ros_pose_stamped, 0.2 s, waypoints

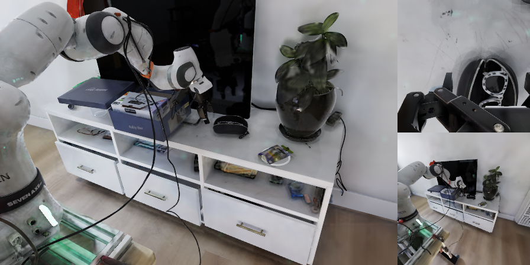R 778 -98 80, 18 -21 -96, 95 29 12, 87. Camera -187 -624 700, 72 44 -54, 48 -87 -7
pose: {position: {x: 0.7783, y: -0.0976, z: 0.0798}, orientation: {x: 0.597, y: 0.790, z: -0.028, w: 0.135}}
gripper: {position: 0.0872}

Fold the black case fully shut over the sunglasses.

pose: {position: {x: 0.7969, y: -0.1042, z: 0.0448}, orientation: {x: 0.597, y: 0.788, z: -0.021, w: 0.148}}
gripper: {position: 0.0874}
